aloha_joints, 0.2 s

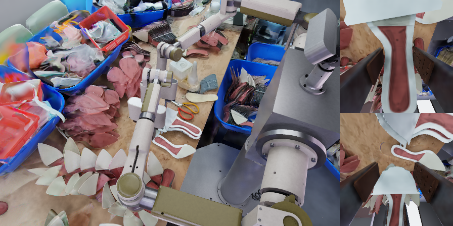R joints -5 76 -81 -82 -70 -34, 487 -19 183, -7 37 -93, -99 -16 1, 56. L joints 0 83 -82 -88 101 14, 466 128 213, -3 20 -98, -100 -2 3, 48. Camera 175 547 1073, 24 -53 -81, -91 -41 0
[0.008, 1.446, -1.429, -1.544, 1.771, 0.246, 0.57, -0.093, 1.334, -1.421, -1.440, -1.216, -0.585, 0.67]

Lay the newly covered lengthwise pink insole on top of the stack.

[0.008, 1.446, -1.429, -1.544, 1.771, 0.246, 0.30, -0.096, 1.333, -1.421, -1.443, -1.215, -0.586, 0.38]
